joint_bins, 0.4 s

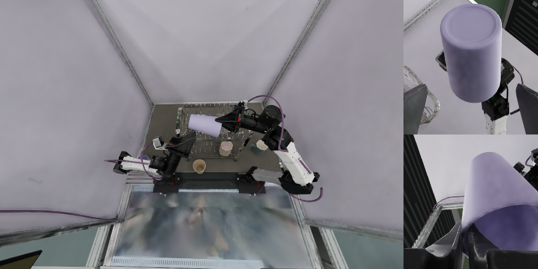R joints 44 62 93 -28 -28 104, 131 -37 559, 30 95 7, -20 13 -97, 5. L joints -96 48 38 70 -45 -13, 93 72 494, 66 -42 62, -70 -5 72, 92. Camera -165 14 960, 50 3 -87, 1 -100 -3

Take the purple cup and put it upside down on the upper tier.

129 128 128 128 129 128 0 129 130 129 128 129 126 254
